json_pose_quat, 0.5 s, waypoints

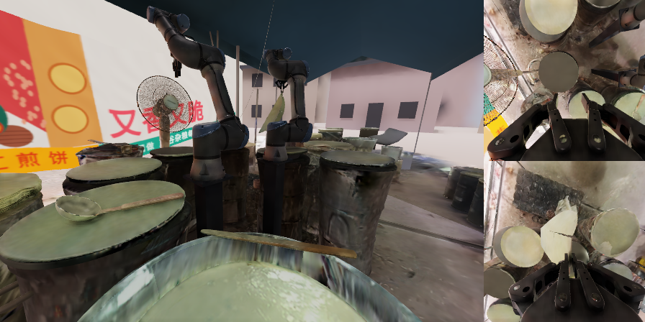R 339 -780 511, 0 0 -100, -83 -55 0, 10. L 588 71 555, 0 1 -100, -98 17 0, 52. Camera -667 684 288, 70 -68 -23, -69 -72 0
{"right": {"position": [0.339, -0.780, 0.511], "rotation": [0.001, 0.881, -0.473, 0.000], "gripper": 0.010}, "left": {"position": [0.588, 0.071, 0.555], "rotation": [0.001, -0.643, 0.766, 0.004], "gripper": 0.052}}

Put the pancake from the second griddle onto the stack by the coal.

{"right": {"position": [0.347, -0.846, 0.482], "rotation": [-0.003, 0.868, -0.497, -0.002], "gripper": 0.000}, "left": {"rotation": [0.001, -0.644, 0.765, 0.003]}}
